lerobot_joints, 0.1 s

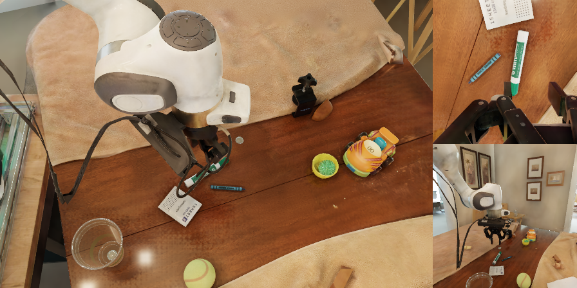R joints 8 11 -6 -133 3 146 -37, 529 19 118, 3 0 -100, -62 79 -2, 46. Camera 534 -313 785, 3 46 -89, 100 -6 0
{"j1.pos": 8.1, "j2.pos": 11.5, "j3.pos": -6.0, "j4.pos": -132.9, "j5.pos": 2.5, "j6.pos": 146.1, "j7.pos": -37.1, "grip.pos": 52}

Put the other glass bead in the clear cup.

{"j1.pos": 10.3, "j2.pos": 20.8, "j3.pos": -5.1, "j4.pos": -121.9, "j5.pos": 3.1, "j6.pos": 142.8, "j7.pos": -30.7, "grip.pos": 53}
